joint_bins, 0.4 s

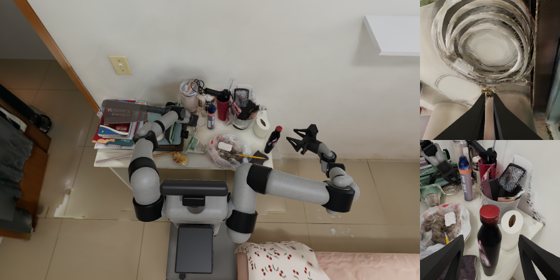R joints -29 109 -60 -98 84 -41 -61, 373 -414 279, 64 71 -31, 74 -67 1, 55. L joints -54 11 -64 -48 -98 -40 -16, 571 82 40, 38 -12 -92, 23 97 -3, 8. Camera -176 -39 1235, 47 1 -88, 4 -100 1

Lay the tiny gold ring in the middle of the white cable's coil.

128 128 128 128 128 128 128 157 128 128 128 129 128 128 128 18
